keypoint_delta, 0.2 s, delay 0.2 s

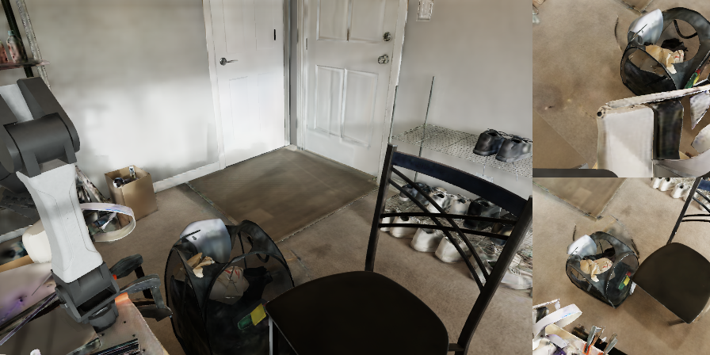R -532 421 687, 16 82 55, 97 -2 -25, 72. Camera 564, -2 44 90, 100 4 0

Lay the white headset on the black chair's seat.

R500519499496502501504500499
